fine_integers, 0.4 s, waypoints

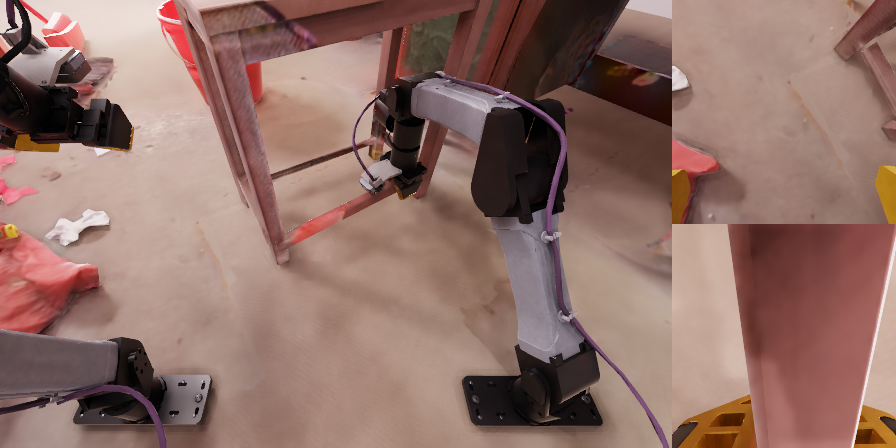R 423 -146 62, -3 -3 -100, 84 53 -5, 20. L 271 357 309, 46 1 -89, 2 -100 0, 93. Camera -87 0 563, 63 0 -77, 0 -100 0
42342,-14646,6205,-15092,-27392,738,1969,27106,35699,30880,-30450,-375,-7479,9300

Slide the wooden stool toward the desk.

39345,-13209,9790,-17454,-26378,-737,0,27103,35697,30883,-30450,-375,-7481,9300
